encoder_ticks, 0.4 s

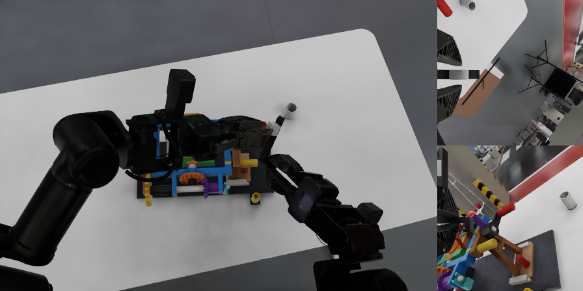R joints 18 -35 5 -153 -149 -47 -43, 428 -184 236, 78 35 -52, -62 47 -62, 8. L joints -57 18 -45 -91 84 58 -3, 476 -178 300, 12 -91 -39, -78 -33 53, 27. Camera 149 -28 1099, 36 -7 -93, -18 -98 0
2248,1645,2105,310,358,1508,1559,8,1403,2253,1535,1016,2999,2713,2014,27

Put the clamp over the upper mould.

2248,1645,2105,310,358,1508,1559,0,1391,2245,1509,1031,2999,2694,2015,26
